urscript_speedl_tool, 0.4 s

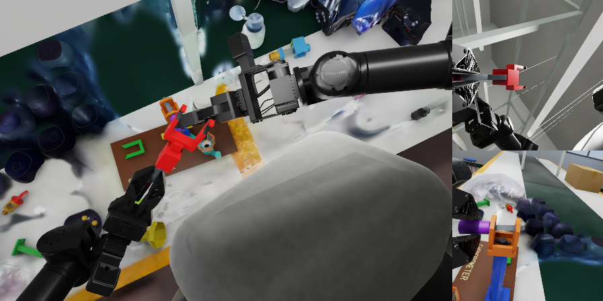R -109 654 195, -86 50 -12, 44 83 35, 18. L -130 550 71, 53 -57 63, 85 39 -36, 8. Camera 873, 0 98 20, 100 0 0

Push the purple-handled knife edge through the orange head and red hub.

speedl(in_tool([-0.019, -0.014, 0.010, -0.18, 0.33, 0.24]), a=5) # right
rq_move(255) # right
speedl(in_tool([0.000, 0.000, 0.000, 0.00, 0.00, 0.00]), a=5) # left
rq_move(255) # left
